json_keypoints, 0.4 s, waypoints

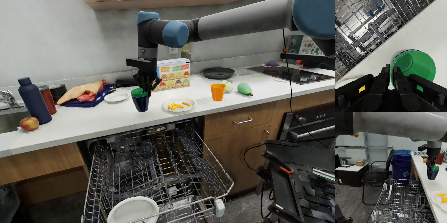R 815 -113 121, 15 1 -99, 99 3 15, 5. Camera 444 457 366, 39 -80 -45, -91 -41 -7
{"arm": {"points": [796.9, -114.2, 239.1, 803.1, -113.8, 118.6, 827.6, -113.0, 122.4]}}

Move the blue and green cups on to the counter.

{"arm": {"points": [803.4, -131.3, 220.3, 812.2, -130.8, 100.2, 832.0, -130.2, 103.3]}}
